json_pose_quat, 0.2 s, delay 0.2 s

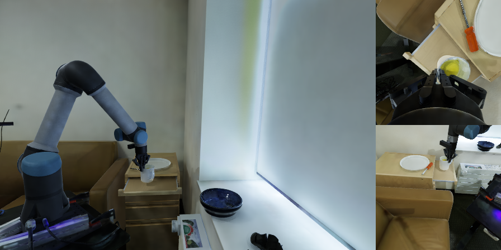R 535 77 91, 4 0 -100, 100 -2 4, 7. Camera -216 -844 527, 80 59 -13, 60 -80 1
{"arm": {"position": [0.535, 0.077, 0.091], "rotation": [0.015, 0.714, 0.700, 0.014], "gripper": 0.007}}

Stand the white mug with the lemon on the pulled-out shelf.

{"arm": {"position": [0.535, 0.077, 0.075], "rotation": [0.015, 0.713, 0.700, 0.015], "gripper": 0.000}}
